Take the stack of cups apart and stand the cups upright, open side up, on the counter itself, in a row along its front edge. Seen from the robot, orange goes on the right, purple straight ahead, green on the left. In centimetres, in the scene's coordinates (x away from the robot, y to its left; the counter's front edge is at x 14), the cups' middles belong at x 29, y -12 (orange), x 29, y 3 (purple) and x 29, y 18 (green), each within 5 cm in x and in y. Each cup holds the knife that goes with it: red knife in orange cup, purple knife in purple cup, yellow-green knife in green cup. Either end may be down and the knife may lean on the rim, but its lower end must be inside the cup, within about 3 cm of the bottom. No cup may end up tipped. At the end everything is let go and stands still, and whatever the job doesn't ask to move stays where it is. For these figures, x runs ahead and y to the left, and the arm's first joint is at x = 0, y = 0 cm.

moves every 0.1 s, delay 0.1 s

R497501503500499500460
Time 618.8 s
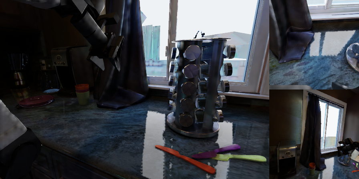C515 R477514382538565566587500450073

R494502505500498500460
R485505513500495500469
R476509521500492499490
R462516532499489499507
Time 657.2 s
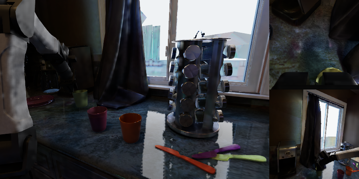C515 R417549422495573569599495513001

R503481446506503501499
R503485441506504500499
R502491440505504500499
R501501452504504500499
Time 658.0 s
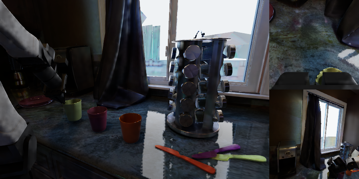C515 R421552391498570571600495508001

R498508500
R498505499
R498503499
R498501499
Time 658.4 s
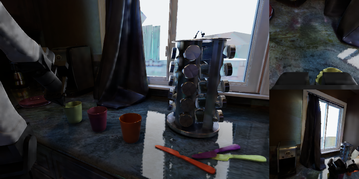C515 R421553391498569572600495507001

R498501499
R498501499
R498501499
R498501499
R499501499
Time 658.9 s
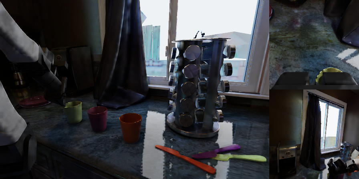C515 R421553391499569573600494507001

hold
hold
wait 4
R499501499500500501527
R499501499500500501527
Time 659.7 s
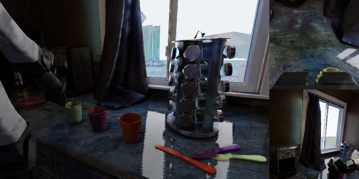C515 R420554391500569573600494506004

R499500499500499500520
R499495503
R499495503
R499495503
R498483507504500501500
R497470511506500501500
R501456510507501501500
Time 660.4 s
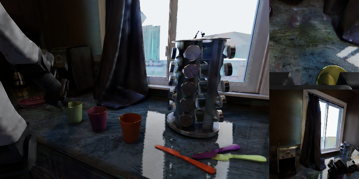C515 R421555390500570572600494506028

R504444510508502502500
R523454496506510502500
R540469483504516502500
R559485468501524501500
